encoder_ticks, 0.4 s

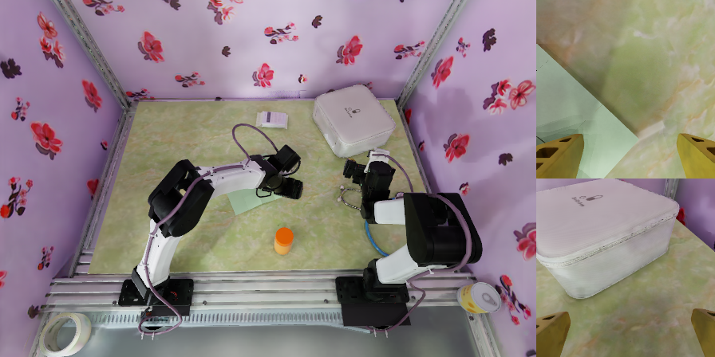R joints -1 90 21 44 13 6, 383 -349 83, 89 -23 -40, -25 -97 0, 93. L joints -49 123 87 -29 2 -29, 322 -75 23, 25 -33 -91, -37 -90 23, 71. Camera -106 -6 843, 50 -1 -87, -1 -100 0
2035,3069,2290,2553,2193,2121,93,1492,3447,3036,1720,2065,1717,71

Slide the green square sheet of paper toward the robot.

2035,3069,2290,2553,2193,2121,93,1468,3399,3083,1574,2011,1629,70
